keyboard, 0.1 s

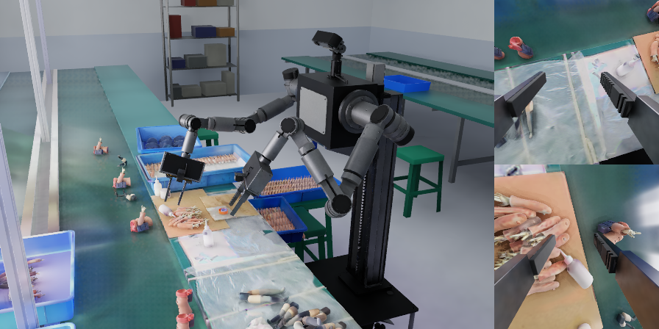R -287 770 1706, -29 91 -29, -94 -33 -11, 45. L -43 640 1369, -54 84 -4, -9 -1 100, 62. Camera 869, 0 34 94, 100 0 0

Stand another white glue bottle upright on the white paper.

R> a3 f2 w7 i2 q2 j1 x1 L> x1
